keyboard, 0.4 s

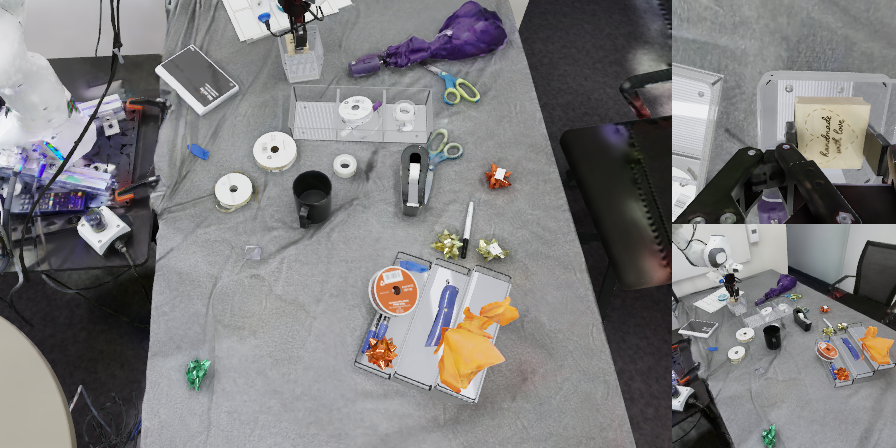R -98 1061 1044, -3 100 0, -20 -1 98, 51. Camera 1161, 0 89 46, 100 0 0

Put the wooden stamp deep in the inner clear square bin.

> a1 f15 x10
